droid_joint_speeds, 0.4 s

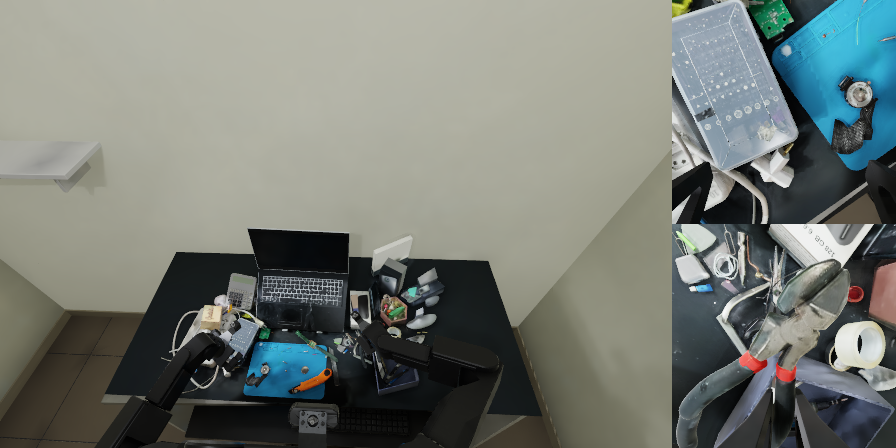R joints -64 37 91 -104 -59 -32 73, 438 -147 130, 26 -3 -96, 62 -76 19, 13. L joints 11 -56 -17 99 57 -19 -72, 378 354 131, 27 -20 -94, -60 -80 0, 99. Camera -55 -61 1257, 69 5 -72, 5 -100 -2

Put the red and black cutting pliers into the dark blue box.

[0.26, 0.57, -0.22, -0.36, 0.11, -0.76, -0.24, 1.00, 0.00, 0.00, 0.00, 0.00, 0.00, 0.00, 0.00, 0.01]
